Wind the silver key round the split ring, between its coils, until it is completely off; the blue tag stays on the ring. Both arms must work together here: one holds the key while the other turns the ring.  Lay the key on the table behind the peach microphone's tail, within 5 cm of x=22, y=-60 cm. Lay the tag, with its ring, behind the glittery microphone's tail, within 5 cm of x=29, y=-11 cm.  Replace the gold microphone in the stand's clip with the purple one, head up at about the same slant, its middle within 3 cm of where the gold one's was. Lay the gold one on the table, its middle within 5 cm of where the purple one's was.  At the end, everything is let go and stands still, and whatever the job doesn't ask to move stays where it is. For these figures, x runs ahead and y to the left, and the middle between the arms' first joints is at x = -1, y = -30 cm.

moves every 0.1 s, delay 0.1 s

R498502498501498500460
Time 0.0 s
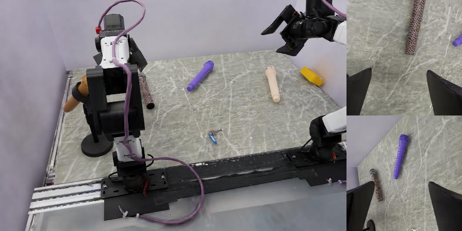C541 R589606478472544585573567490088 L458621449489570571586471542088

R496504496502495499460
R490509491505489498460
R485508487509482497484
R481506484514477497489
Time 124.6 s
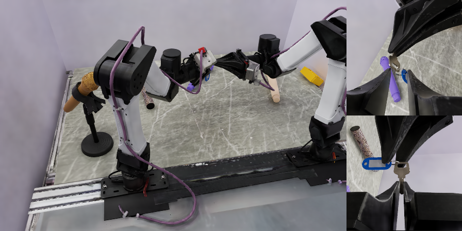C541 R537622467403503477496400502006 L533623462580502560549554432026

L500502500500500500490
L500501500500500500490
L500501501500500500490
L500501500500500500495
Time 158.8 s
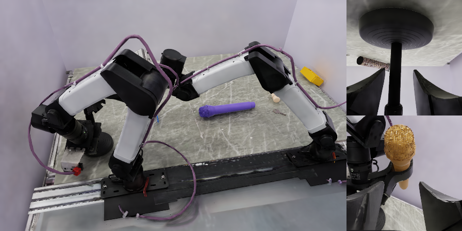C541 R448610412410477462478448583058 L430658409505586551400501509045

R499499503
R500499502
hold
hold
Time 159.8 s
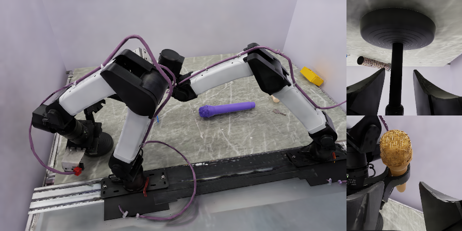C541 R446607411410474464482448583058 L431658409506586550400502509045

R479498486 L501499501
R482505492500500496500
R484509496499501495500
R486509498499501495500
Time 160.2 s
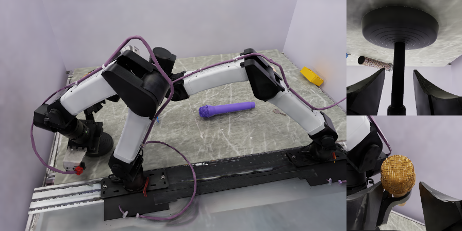C541 R440603406412473462481447582058 L431658410506586550400502509045

R487505497499501496500
R489504495500500496500
R491504495500500497500
R492504496
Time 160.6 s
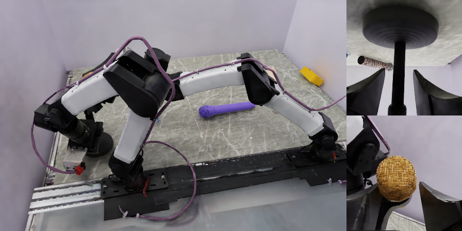C541 R436604406411474463481447583058 L431658410506586551400502508045

R491504497
R491505497
R494505497
R497505498500500497500
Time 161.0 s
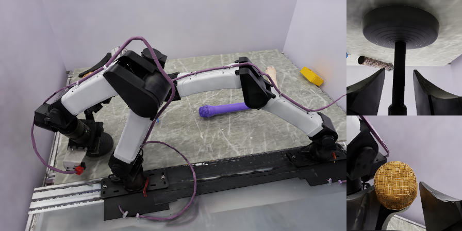C541 R434604405411474463481447583058 L431658410506586551400502509045

R499503498
R499502498
R499501498
R500500498
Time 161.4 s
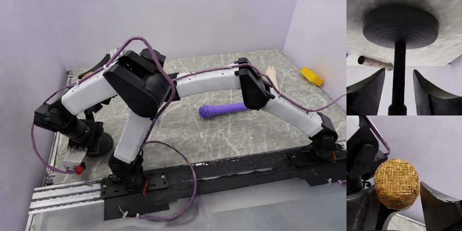C541 R434605405410475463480448583058 L432658410506586551400502509045

hold
hold
hold
hold
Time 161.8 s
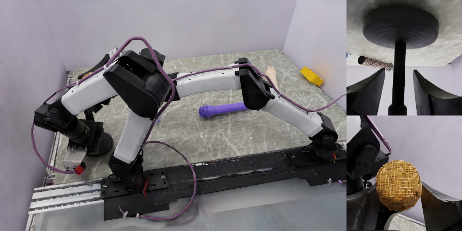C541 R433605405410476463480448583058 L431658410506586551400502509045

hold
R500500500500500500460 L500500500500500500460
R500500500500500500460 L500500500500500500460
R500500500500500500460 L500500500500500500468
R500499500500500500460 L500500500500500500484
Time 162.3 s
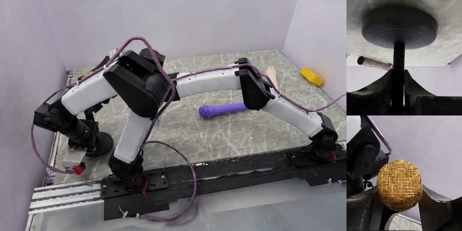C541 R433605405410476463480447583048 L431658410505586550400501509017

R500500500500500500460 L501500500500500499484
L501500500500500499484
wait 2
L500502501
L500504501
R500495500501499501490 L500504500
R500491500 L501504500
R503485498503498502490 L501504500
R506480497503497503490 L501504500
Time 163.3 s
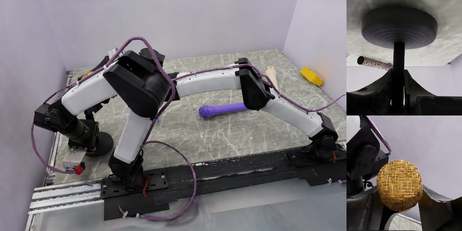C541 R433605405410477463480447583048 L431658410505586551400501509017

R507479497503497503490 L501504500
R510476496504497503490 L501504500
R512473495504497504490 L501504500
R513471494505496504490 L501504500
R515469494504496504490 L501504499
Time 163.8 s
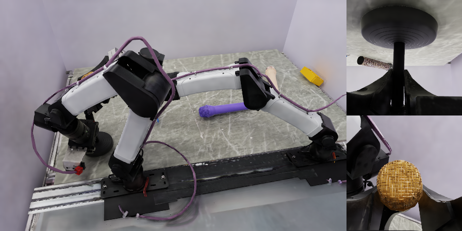C541 R433605405410478463479446582048 L431658410505586551400501509017

R516467493504495504490 L501504499
R517465492504495504490 L500504498
R517463491504494504490 L500504498
R517463491504494505490 L499504498
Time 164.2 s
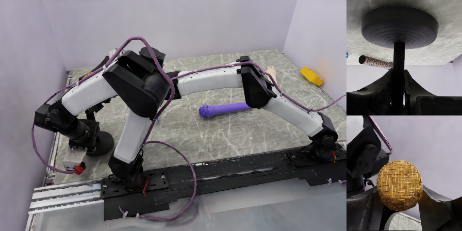C541 R434605405410479463479445581048 L432658411506585552401501510017

R516463491503494505490 L498504497
R515463491503494506490 L498504497
R515463491503494506490 L498503497498498500490
R515462491502494506490 L498503497498498500490
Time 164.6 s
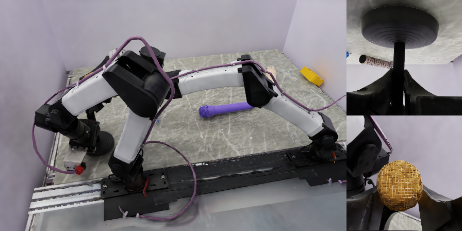C541 R434605405409480463479445580048 L432658411507585552401501511017

R515463491502494506490 L498503497498498500490
R514463491502494506490 L498503497498498500490
R513464491502494506490 L497504497497498500490
R511464491501494507490 L496504496497497501490
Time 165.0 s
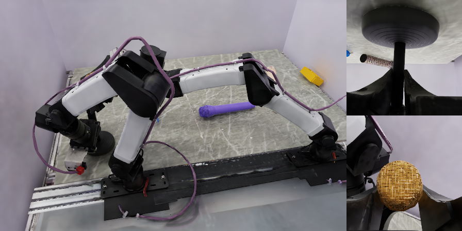C541 R435605405409482462478444580048 L433658411508584553401502511017

R510464491501495507490 L495503496497497501490
R509465491500496508490 L494503496497497501490
R509466491500496508490 L494503496497497501490
R507468492500497508490 L494503496497497501490
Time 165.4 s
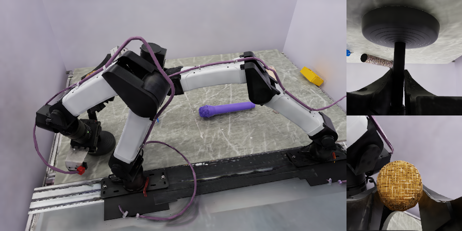C541 R436604405410484459475444579048 L433658411508584553401502511017

R506469493500498508490 L494503496497497501490
R505471494500499508490 L494503496497497501490
R504475496500500507490 L494503496497498502490
R502479497501501507490 L494503496497498502490
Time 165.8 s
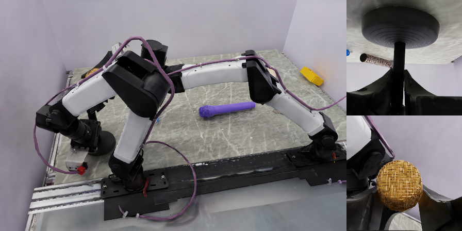C541 R437602403412482457473444578048 L433658411508584553401503510017

R501481499501502507490 L494503496497499502490
R501482499501502507490 L494503496497499502490
R501483500501502507490 L495503496497499502490
R501483500501502506490 L495503496497499502490
